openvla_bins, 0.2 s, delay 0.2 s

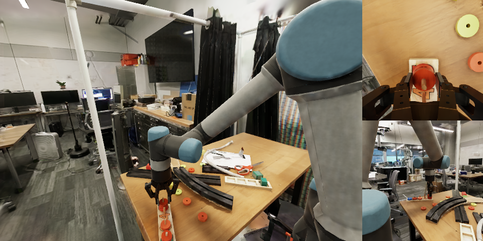R -72 321 594, 3 97 25, 98 -8 19, 34. Camera 512, -3 -97 -25

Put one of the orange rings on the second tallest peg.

130 126 116 128 128 128 145
